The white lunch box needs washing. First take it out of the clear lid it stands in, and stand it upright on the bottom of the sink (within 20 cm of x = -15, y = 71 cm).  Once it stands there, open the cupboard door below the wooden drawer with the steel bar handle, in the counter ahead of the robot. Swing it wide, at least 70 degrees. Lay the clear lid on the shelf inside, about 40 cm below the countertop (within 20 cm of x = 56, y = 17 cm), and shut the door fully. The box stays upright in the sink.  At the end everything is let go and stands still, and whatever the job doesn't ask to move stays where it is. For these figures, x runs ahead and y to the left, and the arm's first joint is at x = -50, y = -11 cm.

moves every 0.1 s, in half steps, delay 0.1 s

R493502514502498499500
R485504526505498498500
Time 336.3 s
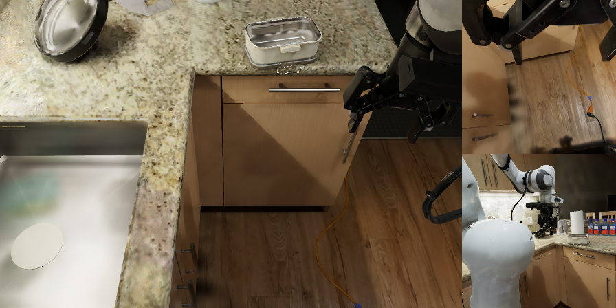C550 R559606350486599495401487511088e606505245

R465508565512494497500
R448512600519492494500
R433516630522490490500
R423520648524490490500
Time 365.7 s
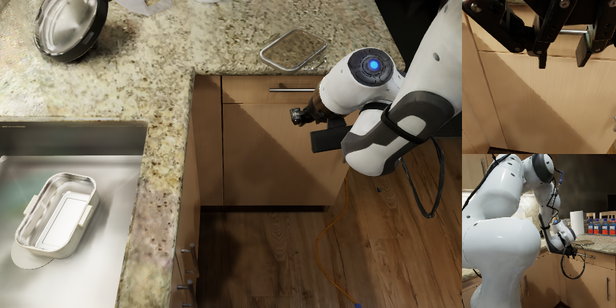C550 R556669421493587549401500485040e582537317

R646602598495540502500
R644602594495542502500
R641602593493542503500
R625594585493538503500
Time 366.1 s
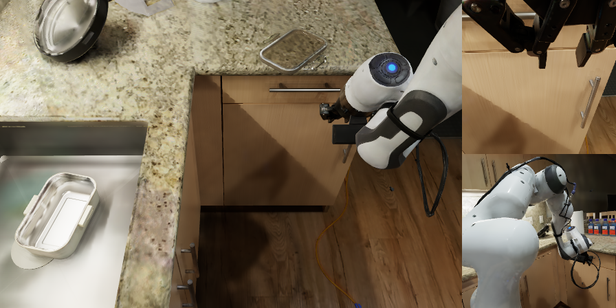C550 R579682435503587548400501505040e588549327

R611586578493534503500
R587572564493528503500
R568560551495524502500
R544546535495518502500
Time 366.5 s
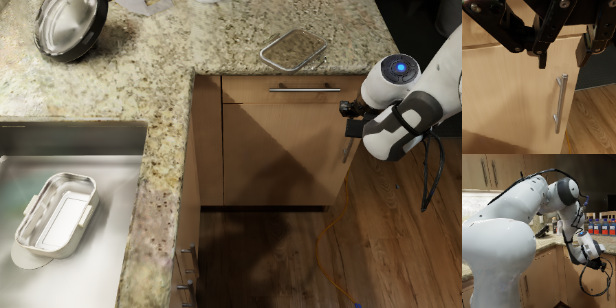C550 R594691445509588546402501518040e594560334

R528534523495514504500
R514524511495510504500
R510518502495508504500
R507514497493506503500
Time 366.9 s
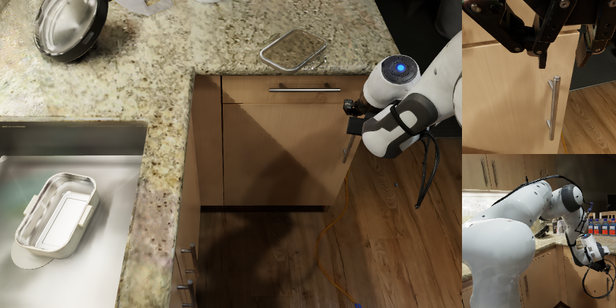C550 R598694449511588547403501522040e596565336

R508514492493506503500
R508512492493506503500
R508512492493506503500
R508510492495504502500
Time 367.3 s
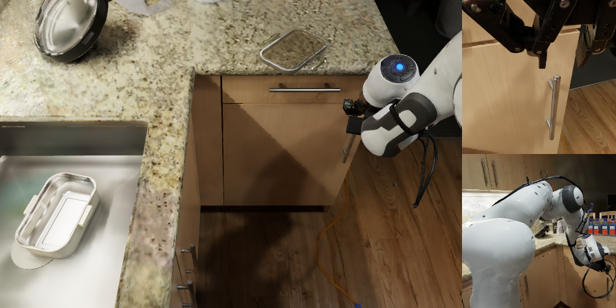C550 R598695449512588545403500524040e596566336

R505506496
R503504497
hold
hold
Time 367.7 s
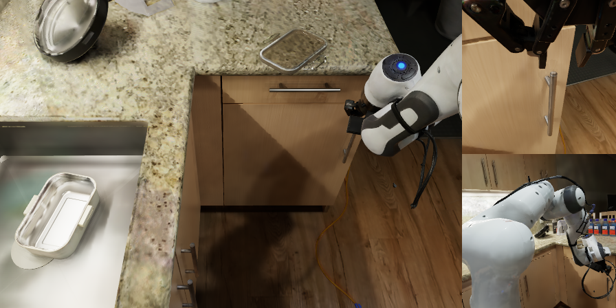C550 R599696449511589544403500526040e598566336

hold
hold
hold
R500508504
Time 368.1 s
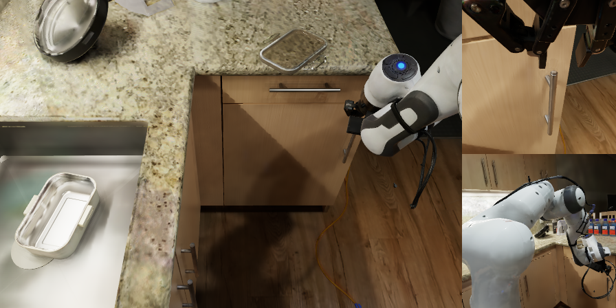C550 R599696449511589543403500525040e598567336

R501516508
R502538519
R501558528
R503570536
R504574540
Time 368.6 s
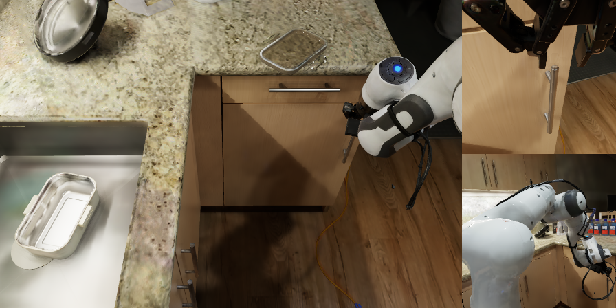C550 R599702450512590542403501525040e598573338

R504564540
R505552537
R503536531504500500495
R501522526503500501495
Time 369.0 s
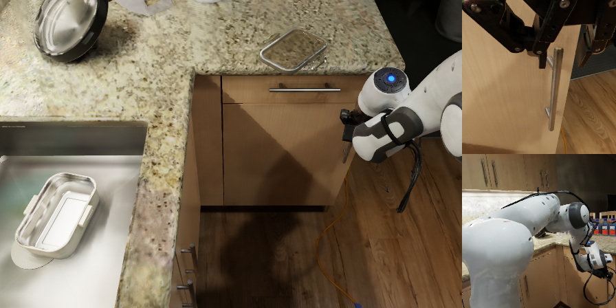C550 R600711454512590543403500525038e600582339

R499512518503498501493
R498504514
R500500509
R499500507
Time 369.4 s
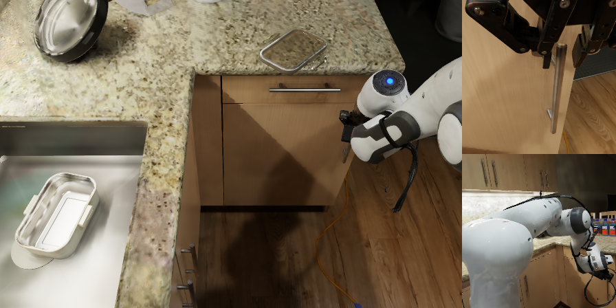C550 R600712456511589543403500525031e601586339

R497500503
hold
hold
hold
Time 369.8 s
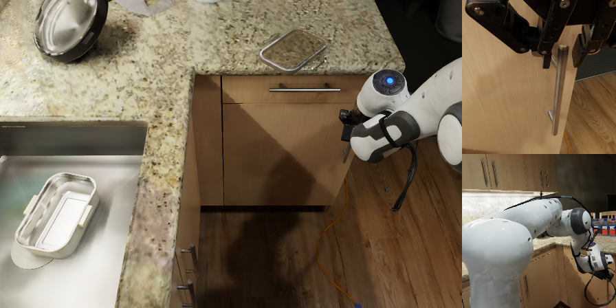C550 R600712456511589544403500525031e601587339

hold
hold
R502500499500500500494
R502500499500500500494
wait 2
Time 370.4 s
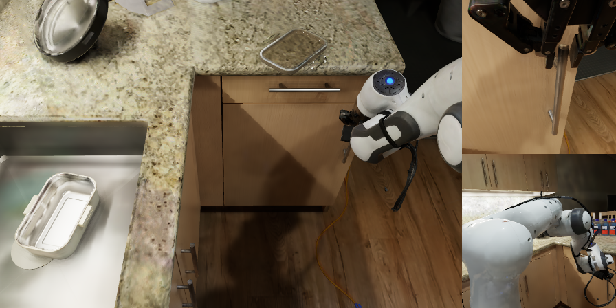C550 R600712456511589544403500525025e601587339

hold
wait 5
R500500500500500500475
R500500500500500500475
R500500500500500500478
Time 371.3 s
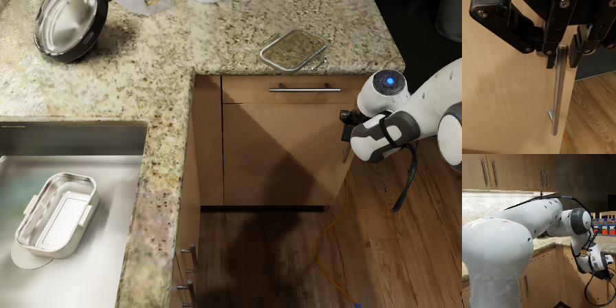C550 R600712456511589544403500525018e601587339

R498500501500500500487
R498500501500500500488
R498500501500500500488
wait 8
R497500493
R496500486500504500490
R495500465498508501490
R493500444498512501490
R490500417496516502490
R486500395494518501490
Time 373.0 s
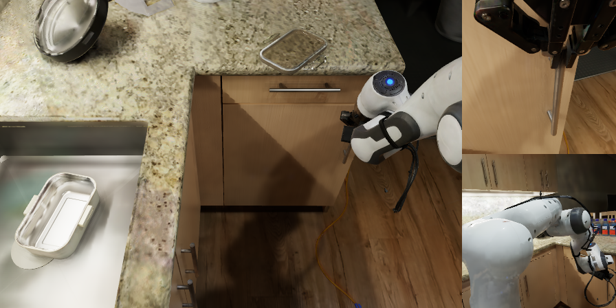C550 R600712455512589544404500526012e600585339

R480500375492520501490
R475500363490520502490
R466500349491520504490
R459500341489518505490
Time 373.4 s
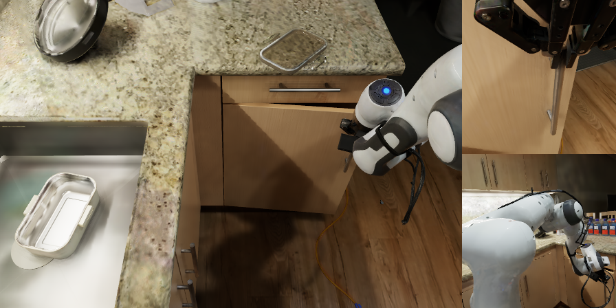C550 R599712444515590541406500534012e593578337

R447500331489520505490
R438500324490520507490
R424500317490520507490
R411500312491520508490
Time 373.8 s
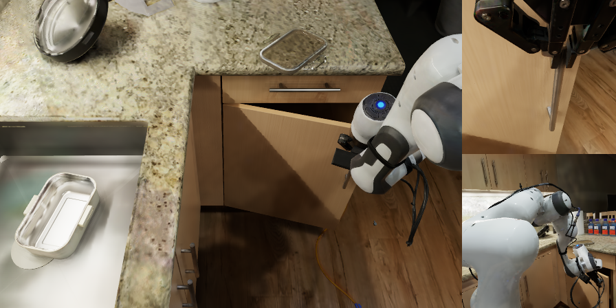C550 R595712426518592536409501542012e582569333

R395500312491520508490
R385500317493520510490
R374498328493520510490
R368498340495520509490
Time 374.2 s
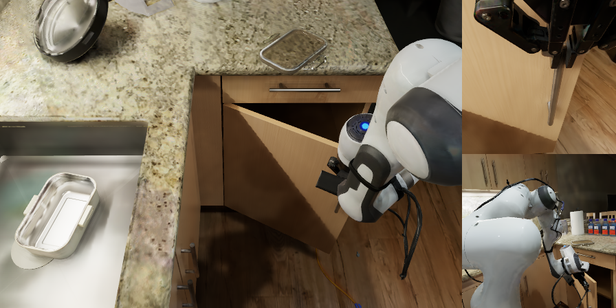C550 R581713400520594528414503552012e567561323

R360498356496520511490
R358498370496520511490
R353498385495520509490
R351496395495520509490
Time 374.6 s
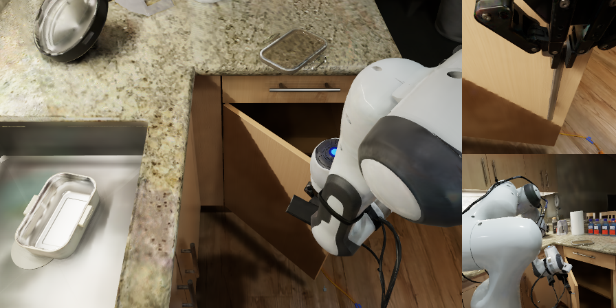C550 R564713381519595523418502558012e556556312

R347496410497520508490
R348496423498520510490
R348496438497520508490
R354496451497522508490
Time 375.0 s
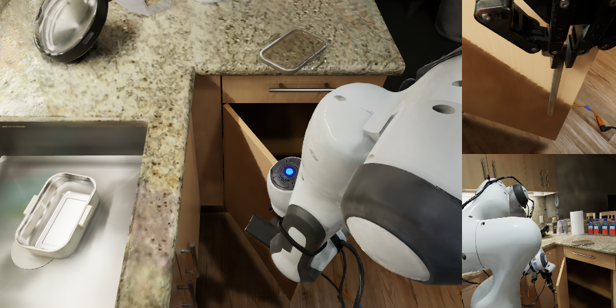C550 R537713363517597518424502564012e547554300

R374496468498520505490
R395498481498520505490
R431498493500516504490
R457498501501514502490
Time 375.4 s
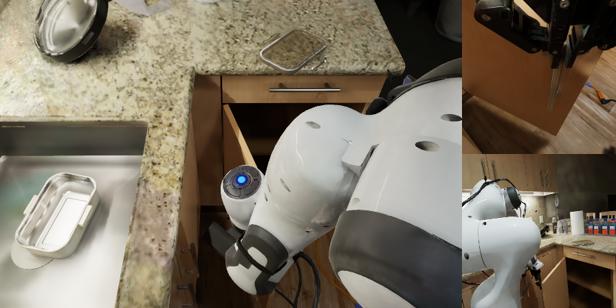C550 R518713357515598514428501569012e543555294

R484498509503510501490
R499498513502508499490
R506498515503508501490
R509498516503508501490
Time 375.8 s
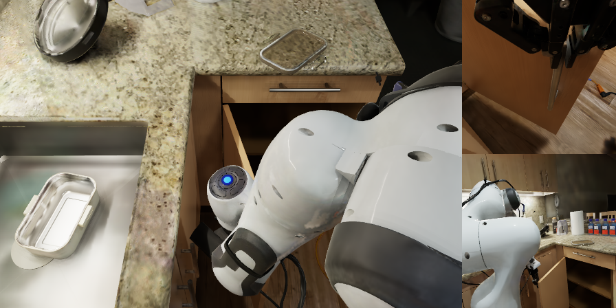C550 R514713356515598513429501570012e542556293

R509498516503508501490
R509498516503508501490
R509498516504506500490
R511498515504506498490
R509498516
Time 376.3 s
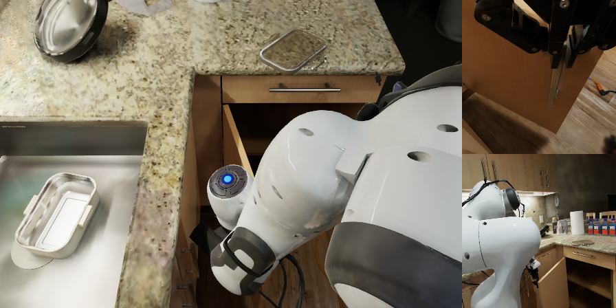C550 R514713356514598513430501572012e542556293

R509498516
R509498516
R509498516504502498522
R509498516504502498522
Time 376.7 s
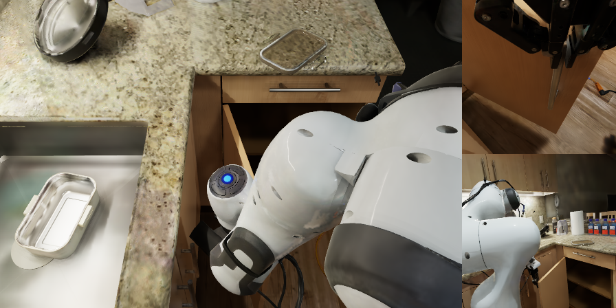C550 R514713356515598513430501572012e542556293

R509498516504502498522
R507498506502502499513
R501498493
R500498489
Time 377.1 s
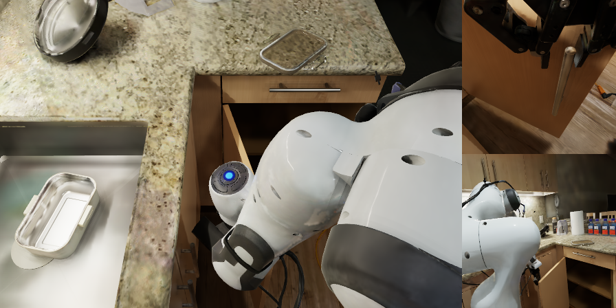C550 R516713359515598514431500573034e542557294

R498496490
R500496491
R504496494
R505496496
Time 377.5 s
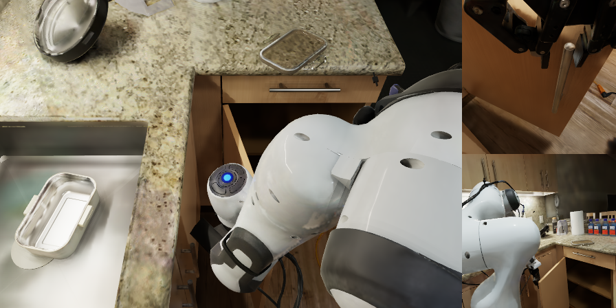C550 R515713358515598514431500573034e541557293

R505496498
R504496498
R503496497
R501496497
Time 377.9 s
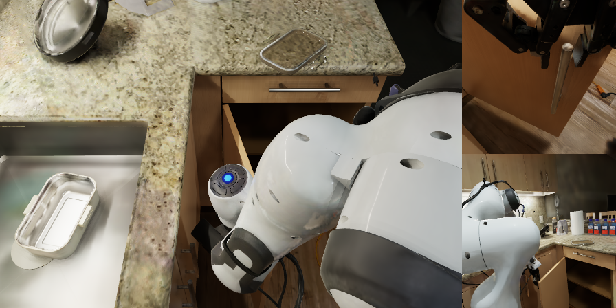C550 R516713358516598514431500573034e541557293

R499494498
R497494499
R497494499
R499496498
hold
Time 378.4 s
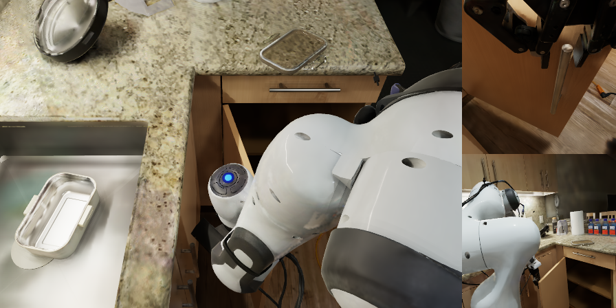C550 R516713358515598514432500573034e542556293

hold
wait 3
R498490501500496500500
R497478499500492500500
R497444499500482500500
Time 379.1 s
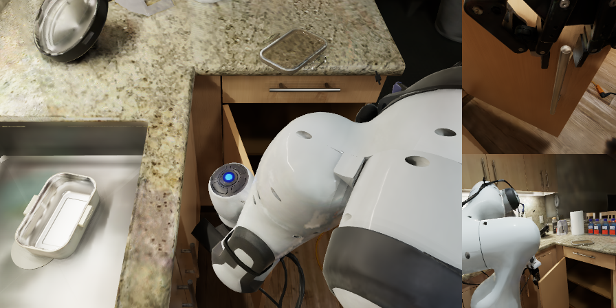C550 R516712358515598514432500573034e542555293

R499412498500474500500
R502384499500468500500
R507366497499464498500
R522368506502474499500
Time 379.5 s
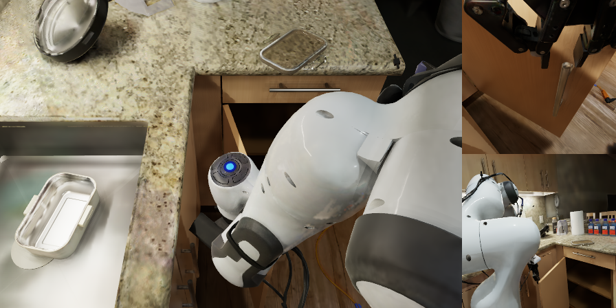C550 R514701358512598516424499565034e545547291

R539376514504486500500
R567386538509510505500
R590394561512530508500
R598392588515546513500
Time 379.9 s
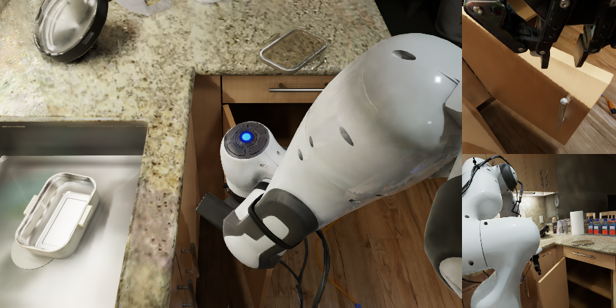C550 R520682364509598520424493565034e555533287

R596388604519556518500
R574386618527552525500
R555384629535546530500
R534386636540540531500
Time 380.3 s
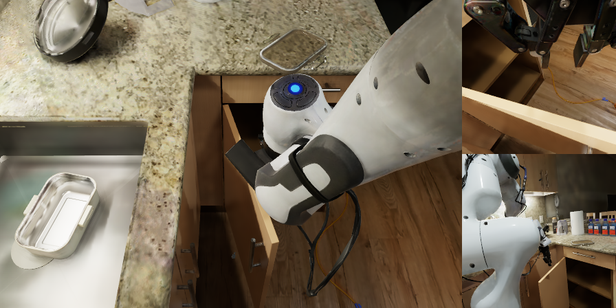C550 R532667380506596529442479579034e562526287

R519388642542536530500
R509394649542532530505
R502398659544532531505
R500418675546532530500
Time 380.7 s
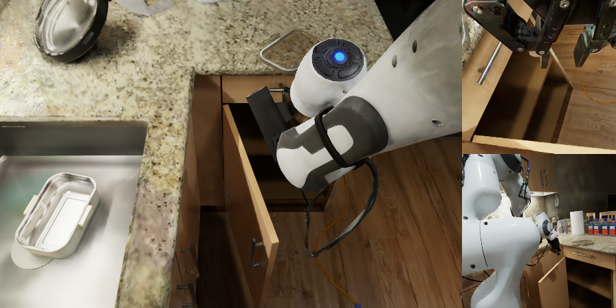C550 R538650400498588548463455581037e566524288

R503438691546532530500
R504474684543528523500
R499502671537524521500
R492522641531520515500
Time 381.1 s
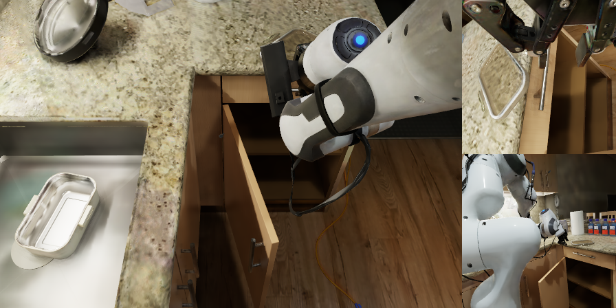C550 R541638423494575566485434573039e565528294

R486530618525514511500
R480526589517510508500
R478520569514506507500
R478514549509502505500
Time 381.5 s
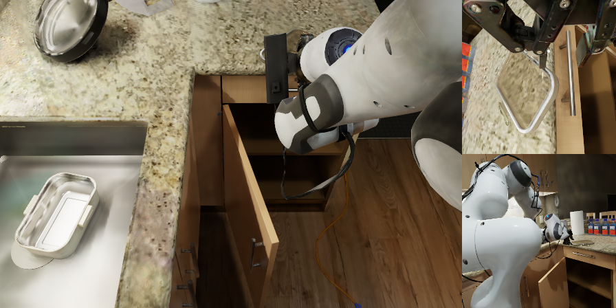C550 R542640437496567574495425566039e560538302

R481510537506500504500
R482508528
R484506524
R484508522
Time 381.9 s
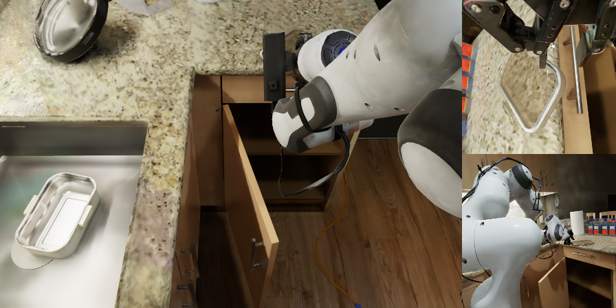C550 R542640439496566575496425566039e559540304

R483508521
R487508519
R491508515
R495504509
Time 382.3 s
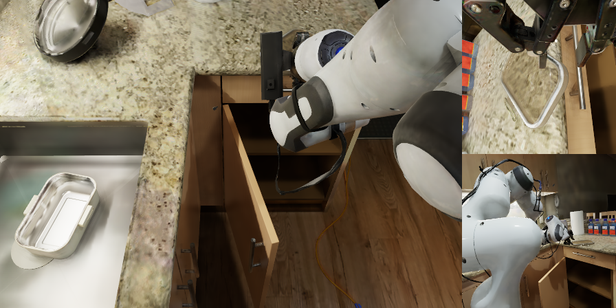C550 R540641441495565576496424565039e559542305

R500502504
hold
R501496497
R500496496
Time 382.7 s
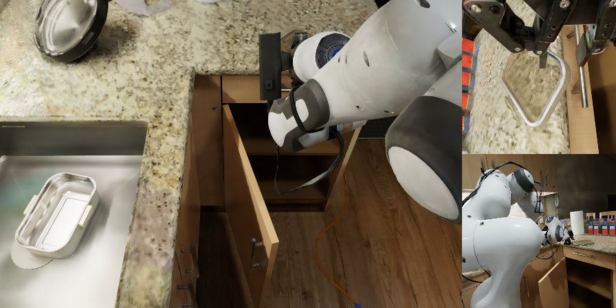C550 R539642442495564576496423564039e559543306

R500496496
R500498496
R500498496
R500498496
R500498496
R500498496
R500498496
R500498496
R500498496
R500498496
R500498496
R502500495
R502500495
R502502495
R502502495
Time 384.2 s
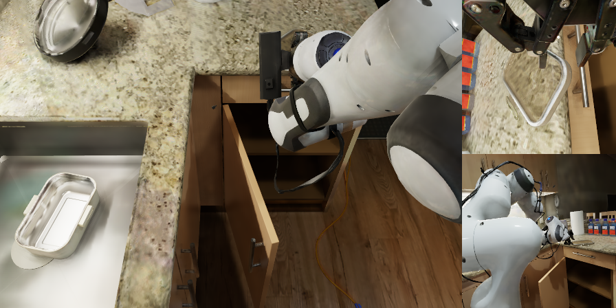C550 R539641442495564576497423564039e559543306

hold
hold
hold
hold
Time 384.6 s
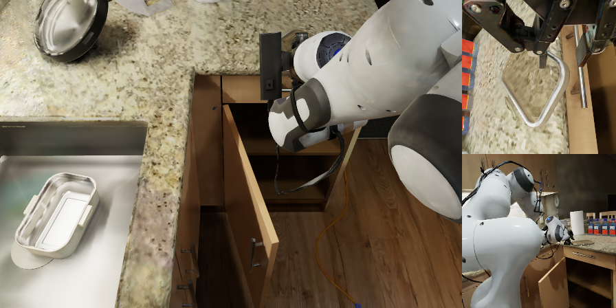C550 R540642442495565576497424565039e559543306

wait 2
R498508505502500499500
R498516510504500498500
R494534520508500499500
R492550532513500499500
R491556543513500499500
R491556554511500500500
R492544556509500500500
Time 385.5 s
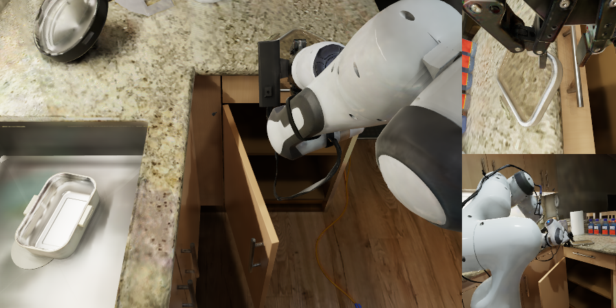C550 R539646442495563577496423563039e557547307

R493530553510500502500
R493520544508500503500
R491514534506500504500
R491512528506500504500
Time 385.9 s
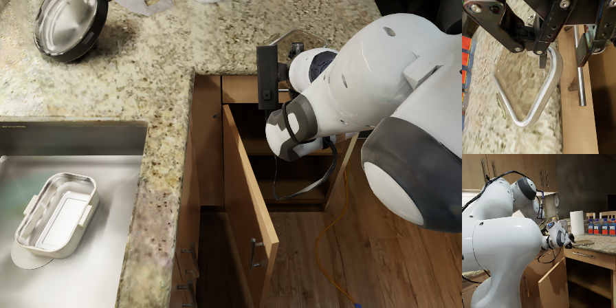C550 R539650446496562578495422562039e556552310

R492510526505500502500
R493510523
R494512522
R497512519
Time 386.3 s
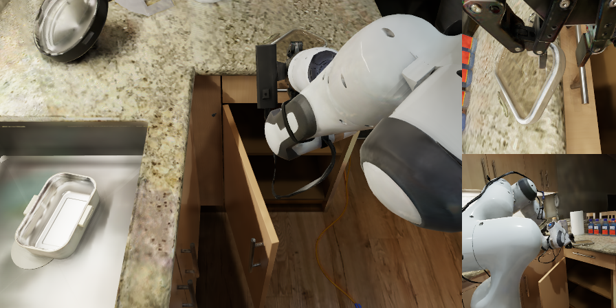C550 R538650447495562579495421562039e556553311

R498510514
R498504510
R498500505501500502490
R498496501501500502490
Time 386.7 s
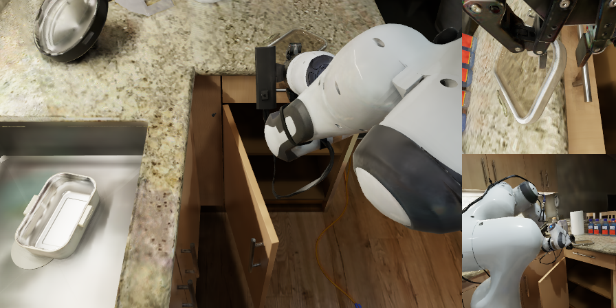C550 R538652449495560580496420560037e556556312

R499494498500500500492
R500496496
R502498495
R502498495
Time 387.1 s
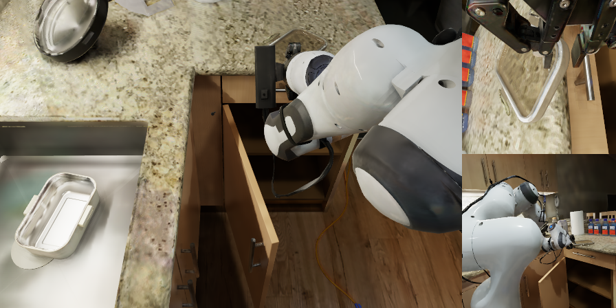C550 R538651450495560580496420560029e556556312

R502498495
R502498495
R502498495
R502498495
R502498495498500501471
R502498495498500501471
R502498495498500501473
R503504492497500499477
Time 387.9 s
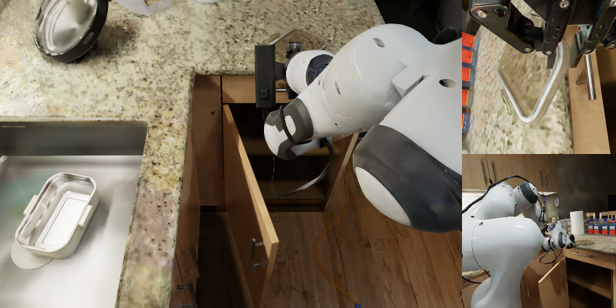C550 R538651450495559580497420559023e556556312

R503506492497500499477
R503506492497500499477
R501508493
R501508493
